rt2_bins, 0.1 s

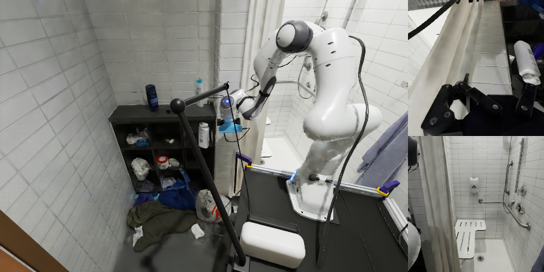R 422 427 450, 60 3 -80, -19 98 -11, 88. Camera -629 279 1121, 78 24 -58, 29 -96 0

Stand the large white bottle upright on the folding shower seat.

0 126 137 121 132 122 135 0
